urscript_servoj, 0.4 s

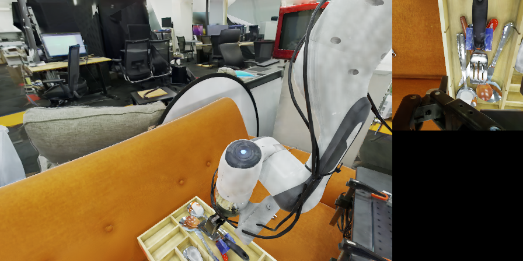R joints 32 40 -7 -123 -39 165 76, 507 223 280, 19 -19 -96, 24 96 -15, 86. Camera 324 582 836, 54 -68 -49, -80 -61 -4
servoj([0.5612, 0.7031, -0.1265, -2.1392, -0.6751, 2.8727, 1.3285])
rq_move(1)

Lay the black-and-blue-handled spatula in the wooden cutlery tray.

servoj([0.5547, 0.6818, -0.1202, -2.1613, -0.6614, 2.8690, 1.2925])
rq_move(0)
